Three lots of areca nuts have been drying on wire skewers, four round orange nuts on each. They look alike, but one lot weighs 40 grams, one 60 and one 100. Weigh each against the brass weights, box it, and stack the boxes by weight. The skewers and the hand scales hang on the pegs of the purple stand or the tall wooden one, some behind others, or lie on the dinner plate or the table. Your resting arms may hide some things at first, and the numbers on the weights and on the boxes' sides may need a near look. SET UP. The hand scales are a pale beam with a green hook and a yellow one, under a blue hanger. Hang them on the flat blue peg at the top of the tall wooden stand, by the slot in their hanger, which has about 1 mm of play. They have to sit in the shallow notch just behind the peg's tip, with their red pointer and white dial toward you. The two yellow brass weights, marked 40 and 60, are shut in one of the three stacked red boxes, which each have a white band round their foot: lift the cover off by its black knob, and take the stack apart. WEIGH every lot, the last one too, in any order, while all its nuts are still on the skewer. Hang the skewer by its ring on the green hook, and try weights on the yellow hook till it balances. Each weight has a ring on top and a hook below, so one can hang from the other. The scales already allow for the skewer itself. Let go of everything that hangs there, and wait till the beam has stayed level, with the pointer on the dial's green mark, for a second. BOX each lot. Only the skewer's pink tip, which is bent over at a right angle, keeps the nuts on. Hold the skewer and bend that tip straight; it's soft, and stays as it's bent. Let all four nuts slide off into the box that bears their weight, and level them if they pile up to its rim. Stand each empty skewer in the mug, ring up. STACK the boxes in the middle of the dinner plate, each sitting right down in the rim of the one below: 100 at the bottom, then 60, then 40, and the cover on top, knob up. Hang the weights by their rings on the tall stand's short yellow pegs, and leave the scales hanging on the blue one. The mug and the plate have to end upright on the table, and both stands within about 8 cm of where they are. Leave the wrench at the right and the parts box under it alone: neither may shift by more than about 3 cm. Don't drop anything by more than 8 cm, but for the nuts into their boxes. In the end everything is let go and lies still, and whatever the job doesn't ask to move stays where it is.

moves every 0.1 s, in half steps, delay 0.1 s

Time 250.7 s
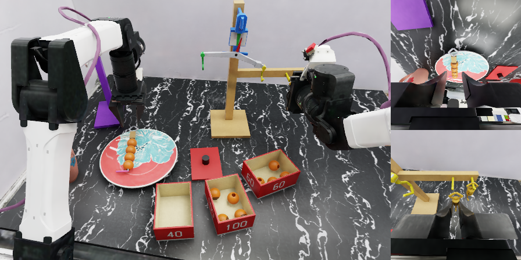C543 R564599399501514599600495499016 L453619388495600503600505509041

R498494500
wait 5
R475486489504492500490
R453474474506486501490
R423458458508476501490
R401440450512470501490
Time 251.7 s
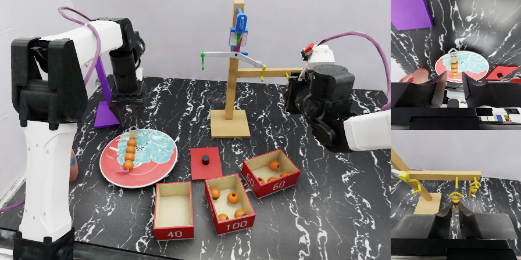C543 R559597396497513599600496504016 L453619388495600503600505509041

R410446461512472501490
R423466474508476499490
R450502500502484496490
R465522520499490496490
R479522524499494496490
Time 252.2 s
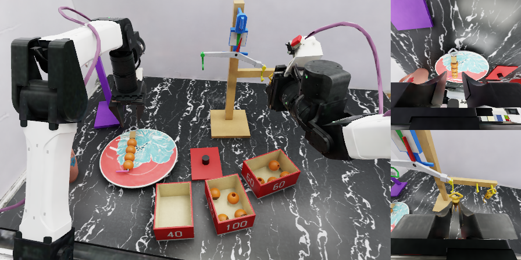C543 R546590391485506599599497515016 L453619388495600503600505509041

R483520522499494496490
R486502518500494496490
R486490516504494499490
R486488516504494499490
R486488514504494499490
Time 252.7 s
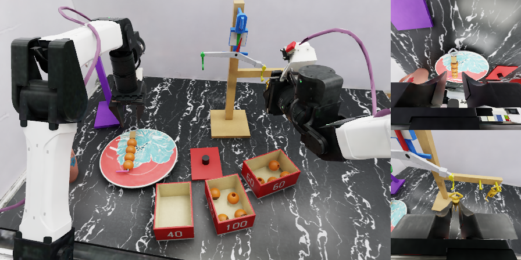C543 R545593392485508599599497515016 L453619388495600503600505509041

R488492513502494498490
R493498507
R498504504
R500504502
R502504500
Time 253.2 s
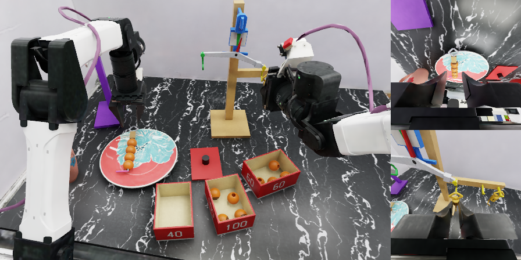C543 R543591393482507598598496518016 L453619388495600503600505509041

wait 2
R501506506498502500490
R498510514
R498516520498504498490
R497520522496504498490
R500514514
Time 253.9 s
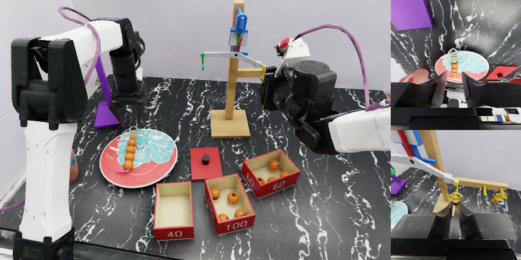C543 R542593396482508598598496518016 L453619388495600503600505509041

R503504508
R506498503
R506498501
R506500501
R504500500
R504498500
R504498500
R506500499
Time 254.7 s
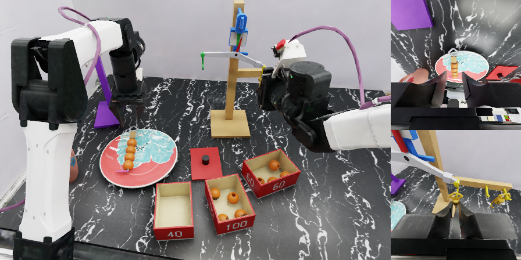C543 R542594397482508598598496518017 L453619388495600503600505509041

R504502499
hold
hold
hold
hold
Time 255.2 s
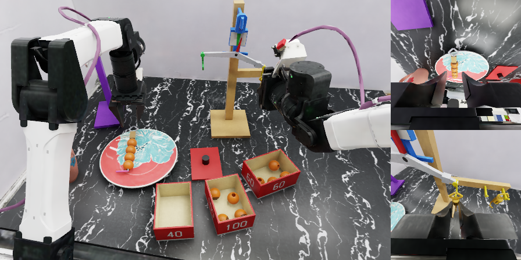C543 R543594397483508598598495517017 L453619388495600503600505509041

R500504500
R498504504
R497506506
R497506508
R497508512
R494510513
R492510513
R492508513
R500510518498502500490
R505510523
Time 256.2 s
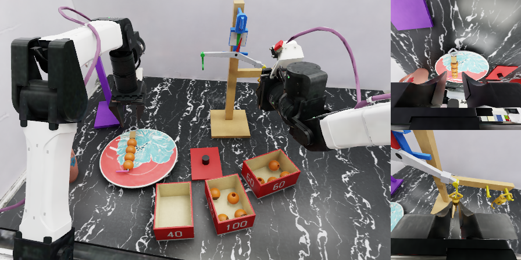C543 R542595399484509598598495517017 L453619388495600503600505509041

R507514523498504500490
R505518521
R502522514498510500490
R499520508502516500490
R500514502504520502490
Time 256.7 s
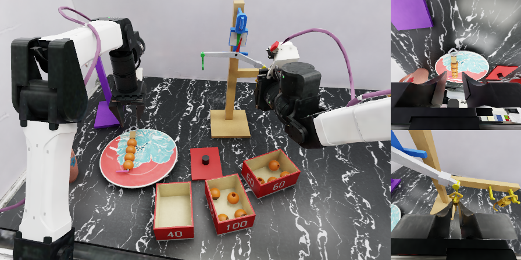C543 R543599401487511599599494514017 L453619388495600503600505509041

R500506500508524503490
R498498500507518505490
R502498502505512505490
R504498502505508505490
R501498504503504504490
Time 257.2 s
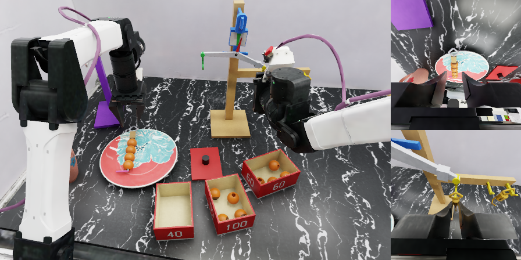C543 R543599401496509600600493504017 L453619388495600503600505509041

R500498504503502504490
hold
hold
hold
hold
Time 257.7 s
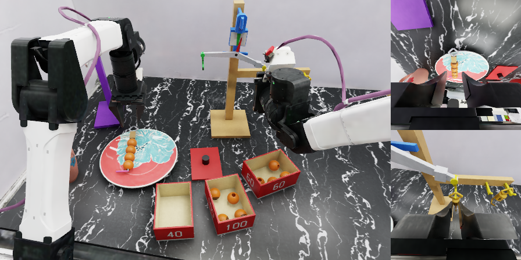C543 R543599401497508600600494503017 L453619388495600503600505509041

hold
hold
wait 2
L498520504502500502500
L495540505501498504500
L495550505
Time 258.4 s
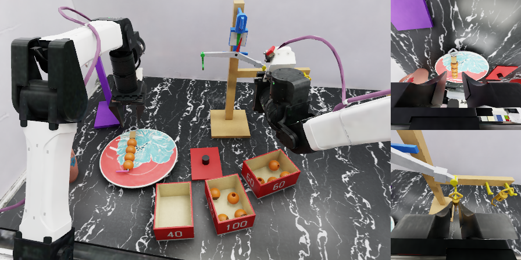C543 R543599402497508600600495503017 L453621388495600503600505509041

L495550507
L493544511
L491542511
L491546507
L491546507
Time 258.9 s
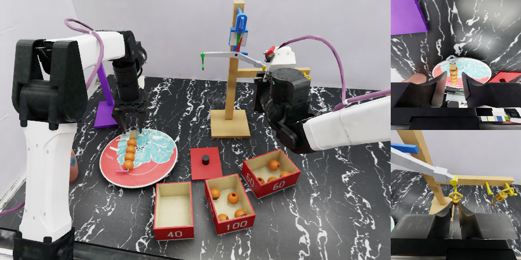C543 R543599402497508600600495503017 L453627389495600503600505509041

L491538505
L489528505
L490522503
L490520501
L490520499
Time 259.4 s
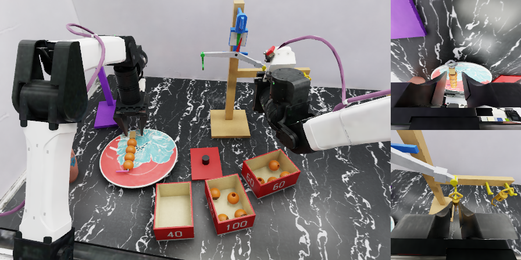C543 R543599402497508600600495503017 L453630389495600505600504509041

L488520497497498506500
L490520497
L490516497
L494510499
L496504501
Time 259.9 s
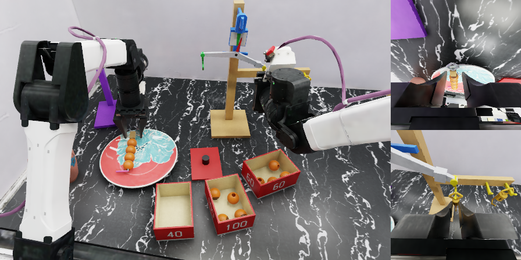C543 R543599402497508600600495503017 L452632389493600504599507509041

hold
hold
hold
hold
R500500500500500500527 L502498500500500500460
R500500500500500500527 L502498498500500500460
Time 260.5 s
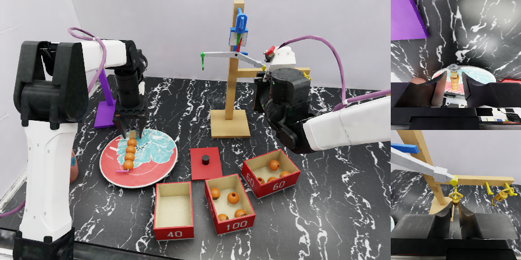C543 R543599402497508600600495503029 L452632389493600504599507509022

R500500500500500500525 L502498500500500500472
L502498500500500500486
L502498500500500500486
L502498500500500500486
hold
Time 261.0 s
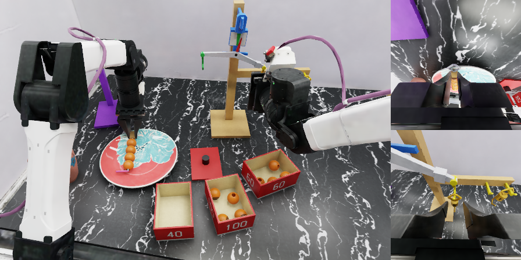C543 R543599402497508600600495503042 L452632389493600504599507509015

R501498472
R501496446
R503496428 L502486500
R510486421 L502476500
R515474447506504503500 L504454500
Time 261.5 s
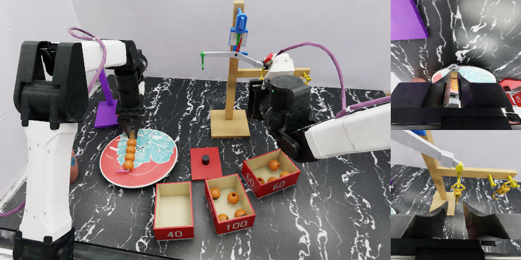C543 R541600393494510599600494506042 L452632389493600504599507509015

R518478470506506503500 L504432502
R518490486504506502500 L514410502508504497490
R515500490 L523398497515506496490
R515502490 L544400489533510494490
R513502490 L564392490554516490490
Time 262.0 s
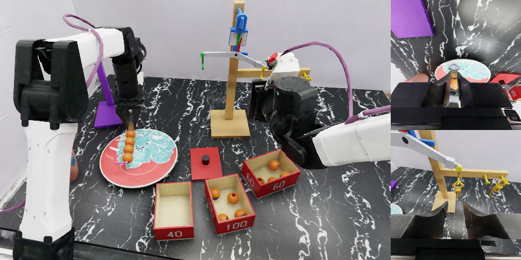C543 R542599391495508600600494505042 L454622389494599508600506507015

R513500492 L579386494574518487490
R509492495 L585390511585520482490
R506490499 L587402529589518481490
R502492500 L586412539591516479490
L588412541591516479490
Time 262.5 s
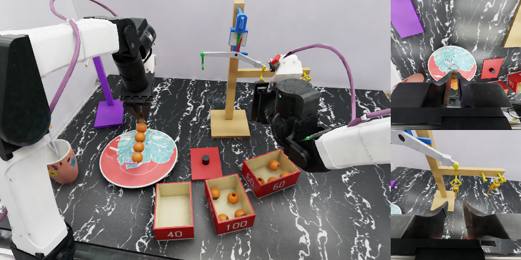C543 R543598390497507600600495504042 L467609384503590543600499494015

R500504500 L590404541593516477490
R500506500 L591390545596516476490
R500506500 L589380545600516476490
R498506500 L590376541600516476490
R500504500 L588372537600518476490
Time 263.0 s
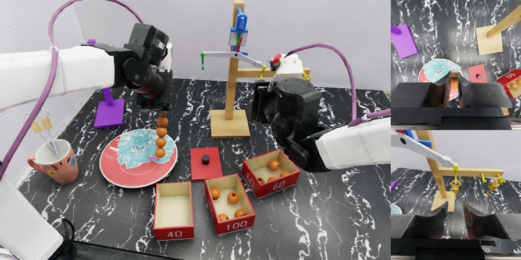C543 R543598390497507600600495504042 L482603385518563575598496480015

R500504500 L588364535600518474490
R500504500 L585356533602518472490
R498504500 L577360532594514473490
R498504500 L567366530584512472490
L554390537565506476490
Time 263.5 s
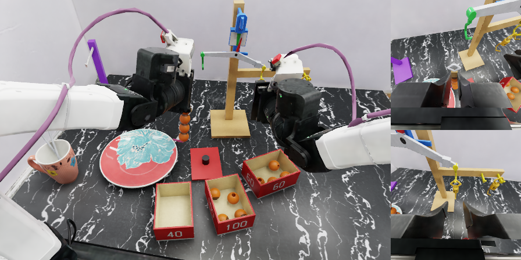C543 R543598390497507600600495504042 L497593388533525591594500466015

L543426542547502482490
L529450530532500488490
L518450516524500489490
L511436507522502487490
L509432505522502487490
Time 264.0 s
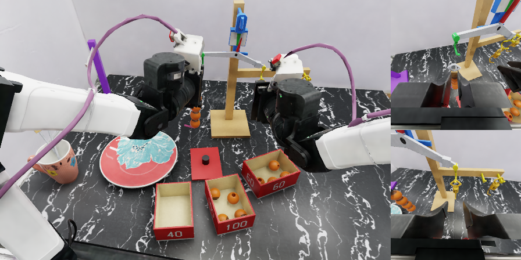C543 R543598390497507600600495504042 L501592393533514593594501466015

L509436505522502489490
L510436503520502488490
L508440503518502488490
L508448501515502490490
L504456502511502491490
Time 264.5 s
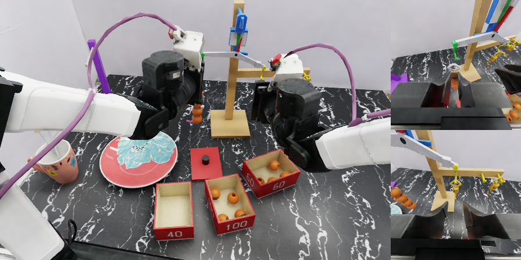C543 R543598390497507600600495504042 L502588394534507594594501466015

L502464500509502493490
L502474500505500495490
L500488500
hold
L500510500
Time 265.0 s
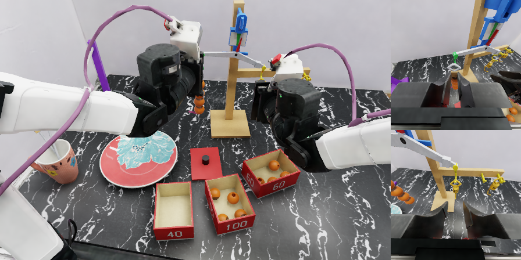C543 R543598390497507600600495504042 L502583394534502594594499466015

L500512500
L500512500
L500512500
L500512500
L500512500
L500512500
L500510500
L500510500
L500508500
L500506500
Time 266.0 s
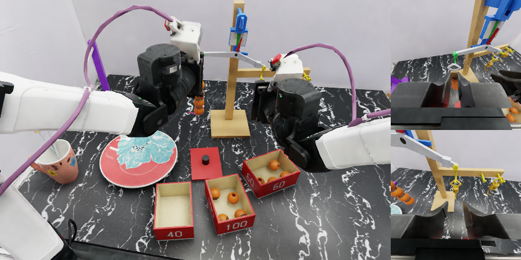C543 R543598390497507600600495504042 L502584394534503594594499466015

L500504500
L500504500
L500504500
L500504500
L500504500
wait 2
L500504500
L500504500
L503506504
L509510509
L512512514
L514508516500500502490
L510492513
L507478509504500497490
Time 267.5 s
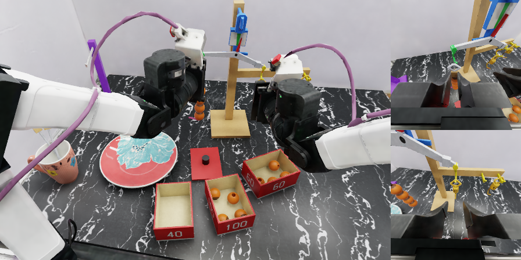C543 R543598390497507600600495504042 L503589396534507594594501466015

L505476507506500497490
L503480504
L503480504
L503480504
L503482504
L504486502
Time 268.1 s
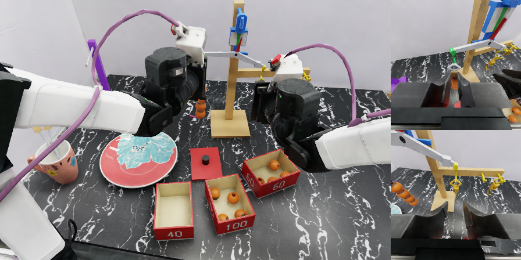C543 R543598390497507600600495504042 L504587396534505594594500466015

L502490502
L500496500
hold
hold
hold
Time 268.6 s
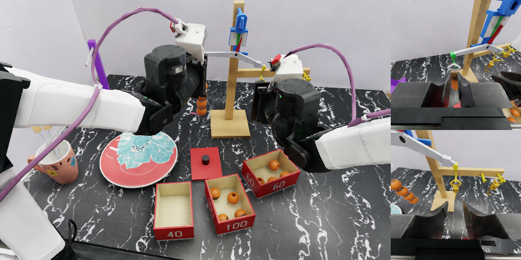C543 R543598390497507600600495504042 L504586396534504594594500466015

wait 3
L502504500
L504504502
L507506505
L507506507498502500490
L507502509
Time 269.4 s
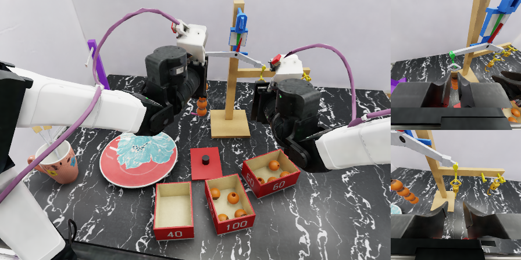C543 R543598390497507600600495504042 L505587397535505594594501465015

L507498509
L507498511
L507502511498500500490
L502506516
L495508522498496500490
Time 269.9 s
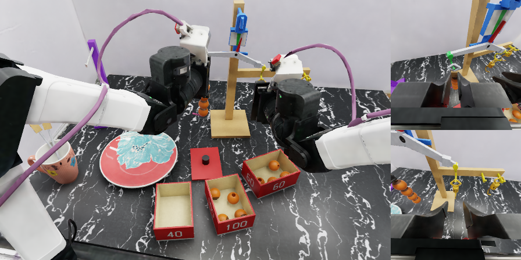C543 R543598390497507600600495504042 L506588398535505594594501465015

L493510523
L493512523496496501490
L494510515500488498490
L495510509502480496490
L498520504502478496490
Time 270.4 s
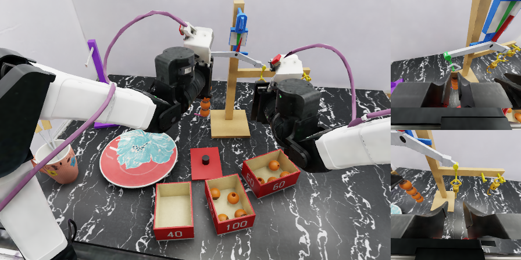C543 R543598390497507600600495504042 L506590401532506595595501468015

L498528500503478494490
L499530496503480494490
L492534497501478494490
L488530497499482496490
L488528497496488498490
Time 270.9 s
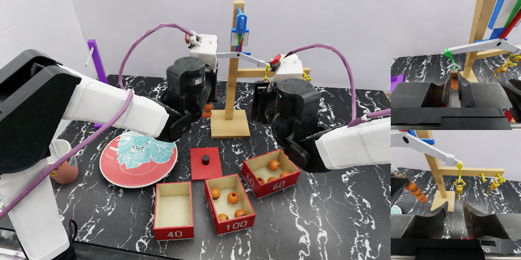C543 R543598390497507600600495504042 L508593401522502598598500478015

L486524496496492500490
L488524497496496500490
L491526495494498501490
L493530495494498501490
L493530495492498503490
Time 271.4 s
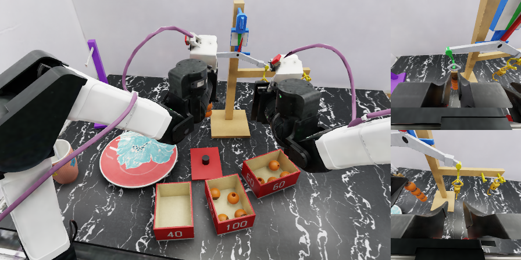C543 R543598390497507600600495504042 L508593401519501598598499481015

L493528495494498503490
L496518498
L496514498
L498508500
L500506500
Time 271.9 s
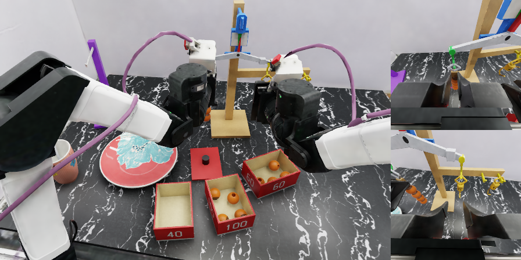C543 R543598390497507600600495504042 L507595400519502598598499481015

hold
hold
hold
hold
hold
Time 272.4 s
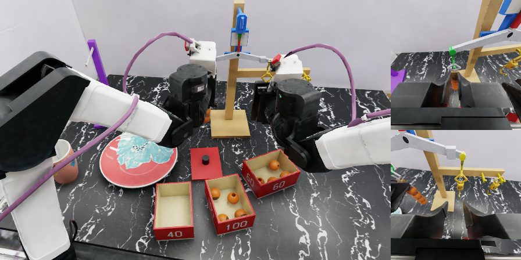C543 R543598390497507600600495504042 L507596400519503598598500481015

hold
hold
L500496500500500498528
L500496500500500498528
L500496500500500498525
hold
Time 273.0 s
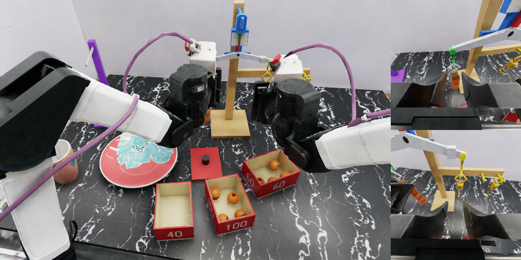C543 R543598390497507600600495504042 L507596400519504598598500481041

L500496500
L500496500
L500496500
L495494473
L490494448
L486492430
L485478426
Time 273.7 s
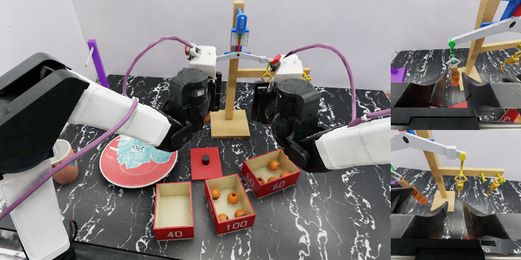C543 R543598390497507600600495504042 L506600395519507598598501481041

L486468454507498495500
L487472478505496495500
L491482495504496497500
L493486495
L494486497
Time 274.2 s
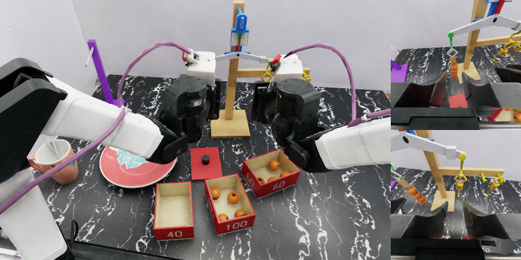C543 R543598390497507600600495504042 L506597389519505598598500481041

L494486497
L494486497
L496486498
L496488498
L500490500
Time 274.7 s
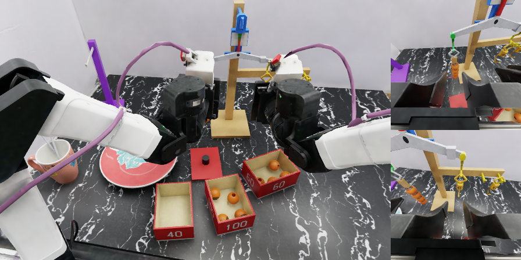C543 R543598390497507600600495504042 L505595389518504598598499482041

hold
hold
hold
hold
hold
hold
